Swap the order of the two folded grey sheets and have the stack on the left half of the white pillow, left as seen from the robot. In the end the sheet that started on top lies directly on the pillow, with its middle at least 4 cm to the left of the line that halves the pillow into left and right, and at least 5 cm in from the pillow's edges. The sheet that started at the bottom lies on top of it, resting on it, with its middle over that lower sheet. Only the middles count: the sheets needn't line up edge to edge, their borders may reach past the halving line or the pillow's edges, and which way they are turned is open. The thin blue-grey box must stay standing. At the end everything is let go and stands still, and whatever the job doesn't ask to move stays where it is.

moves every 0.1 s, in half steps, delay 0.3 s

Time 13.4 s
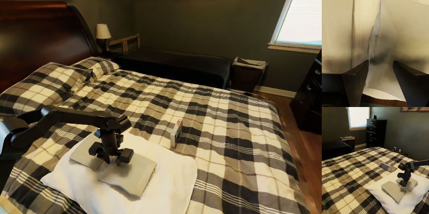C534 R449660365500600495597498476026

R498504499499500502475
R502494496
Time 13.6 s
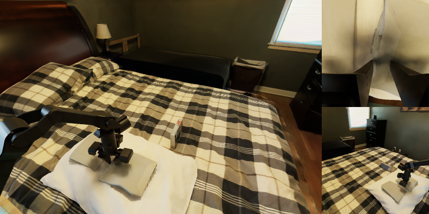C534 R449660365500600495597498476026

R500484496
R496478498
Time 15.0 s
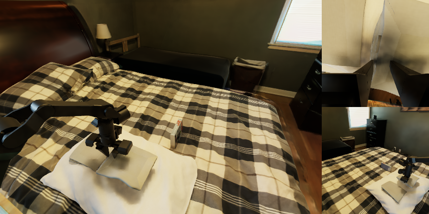C534 R449647365499600494597499476025

R489498511
R462498538
R426496573
R388494594501502498490
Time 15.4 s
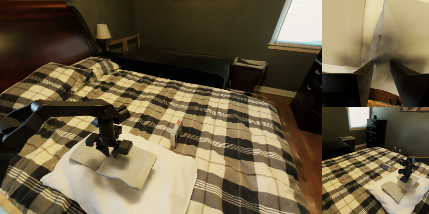C534 R449647365499600494597499476025

R363496598
R349496588500504500490
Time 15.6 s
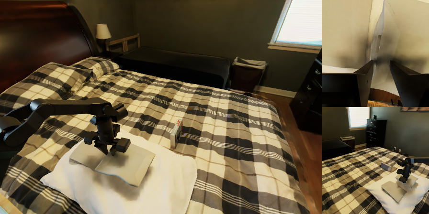C534 R442647372500600494597499476025

R355496571
R378496550
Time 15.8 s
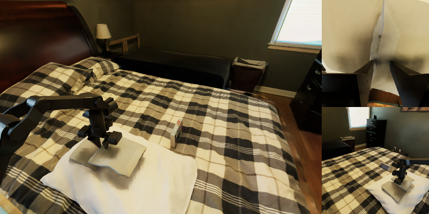C534 R429647382501600494597498476025

R422498530
R471500512
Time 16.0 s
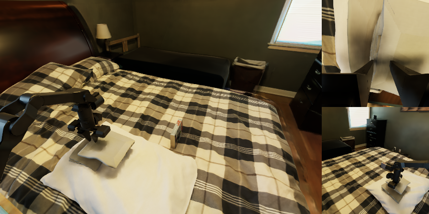C534 R413646390501600494597498474025

R499498502
hold
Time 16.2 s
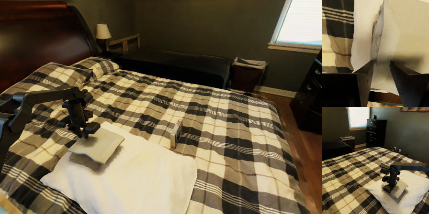C534 R404646393501600494597497474025

hold
hold
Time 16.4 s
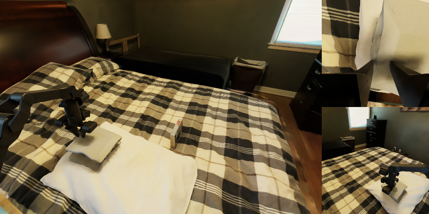C534 R404646394501600494596497474025

hold
hold
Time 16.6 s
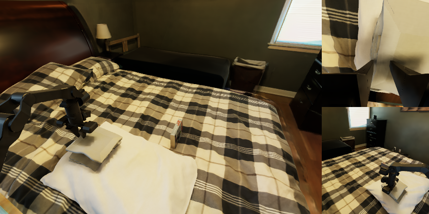C534 R404646394501600494596497474025

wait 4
R500512500
R500524500
R499530497
R500530500
R498526499
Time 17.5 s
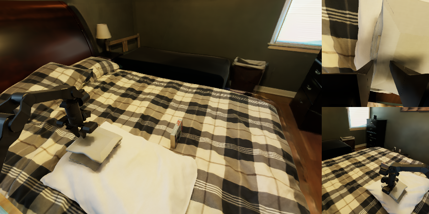C534 R404649393501600494596497474025

R498518499
R498516499
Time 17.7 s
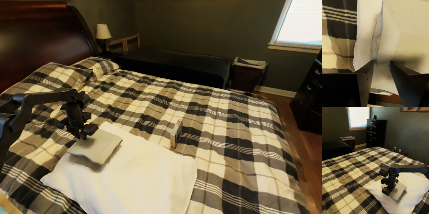C534 R404651393501600494596497474025

R498508499500500500522
R501506498498502499522
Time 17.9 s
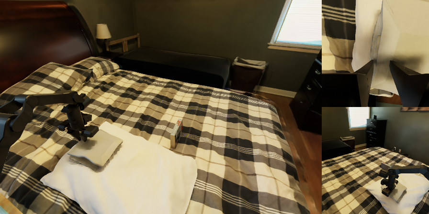C534 R404653393501600494596497474025

R500502500500502500520
hold
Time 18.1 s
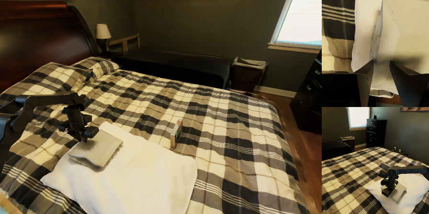C534 R404654393501600494596497474026

R499504497
hold
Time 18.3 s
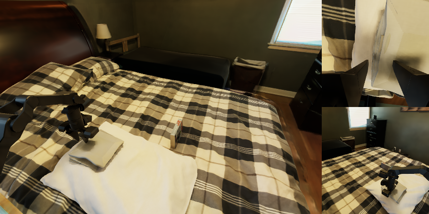C534 R404654393502600494596497474047

hold
hold
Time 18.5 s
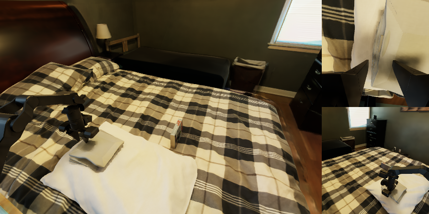C534 R404654393502600494596497474044

R498490499
R498478499
R502468496503500499507
R502466496507500499507
R501470494507500499500
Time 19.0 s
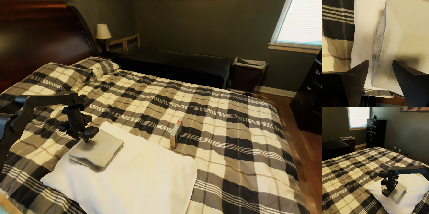C534 R404653393502600494596497473044

R500470496507498499500
R500468496507500499500
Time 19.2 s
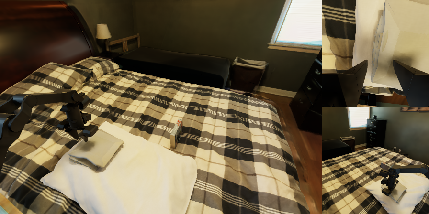C534 R404649393502600495596497473052

R499474497507500499500
R500476496507500499506
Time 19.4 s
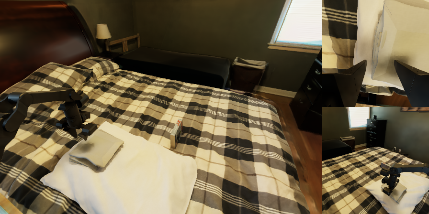C534 R404647392502600497596497473051

R498472495507500499506
R499468493507500499500
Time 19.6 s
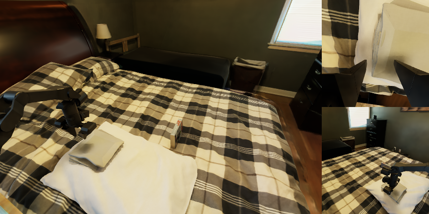C534 R404644392503600500596497473051

R498468495507500499500
R500470496509500499500
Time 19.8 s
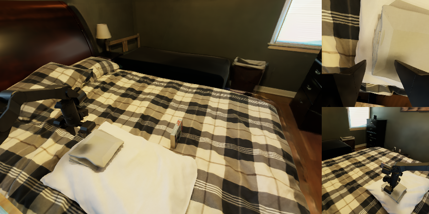C534 R404641391503600503596498473058

R499476497507500499500
R501488498
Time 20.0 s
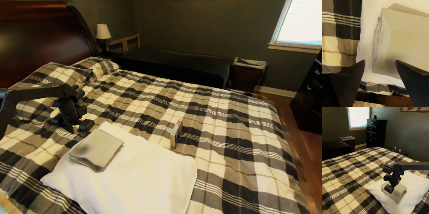C534 R404639391503600504596498473058

R500494500
hold
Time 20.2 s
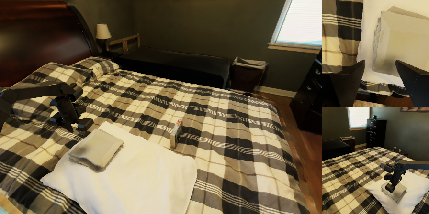C534 R404636390504600507596498473058

hold
hold
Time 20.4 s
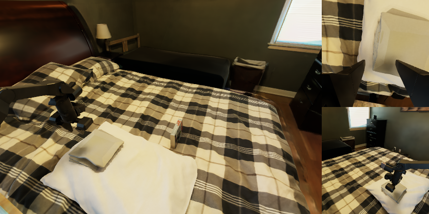C534 R404636390504600507596498473058

hold
hold
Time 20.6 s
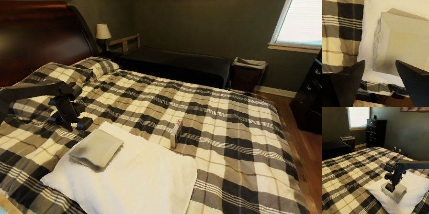C534 R404636390504600507596498473058

hold
hold
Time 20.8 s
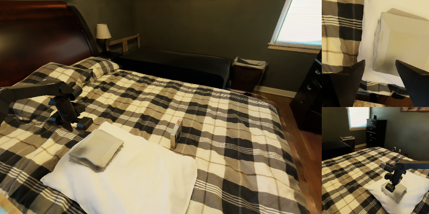C534 R404636390504600507596498473058

hold
hold
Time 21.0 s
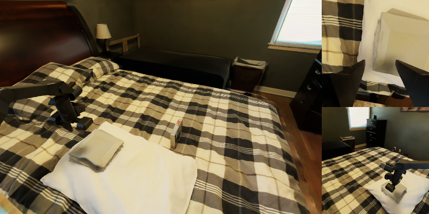C534 R404636390504600507596498473058

hold
hold
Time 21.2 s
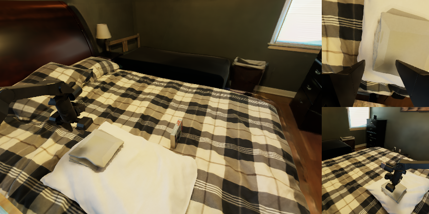C534 R404635390504600507596498473058

hold
hold
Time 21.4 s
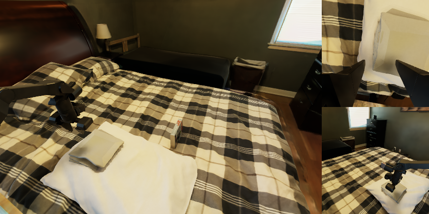C534 R404635390504600507596498473058

done
